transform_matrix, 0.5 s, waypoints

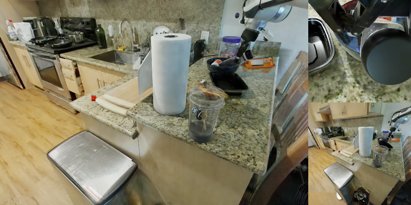R 713 -335 90, 21 8 -97, 36 -93 0, 54. Camera 259 585 378, 69 -50 -52, -60 -80 -2
matrix: 0.909 0.359 0.209 0.713 0.350 -0.933 0.081 -0.335 0.225 -0.001 -0.974 0.090; gripper: 0.054

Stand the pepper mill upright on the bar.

matrix: 0.964 0.258 0.064 0.654 0.253 -0.965 0.075 -0.305 0.081 -0.056 -0.995 0.167; gripper: 0.014
